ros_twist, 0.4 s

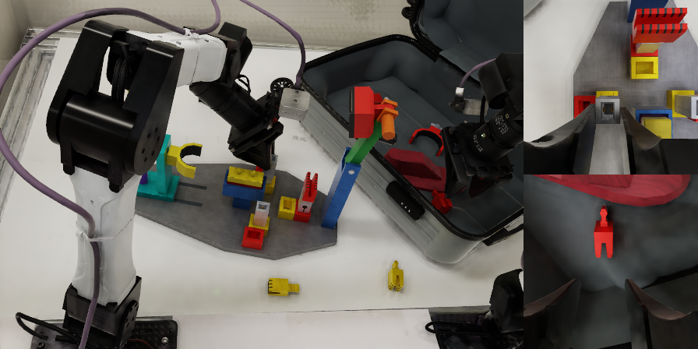R 229 -285 106, 25 3 -97, 8 -100 -1, 44. L 293 56 102, -16 -75 -64, -98 21 0, 21. Camera -252 190 710, 63 -15 -76, -8 -99 13

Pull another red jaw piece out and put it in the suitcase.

right_twist: {linear: {x: -0.001, y: 0.001, z: -0.001}, angular: {x: 0.00, y: 0.00, z: 0.00}}
right_gripper: {position: 0.044}
left_twist: {linear: {x: 0.001, y: 0.002, z: 0.000}, angular: {x: 0.00, y: 0.00, z: 0.00}}
left_gripper: {position: 0.000}
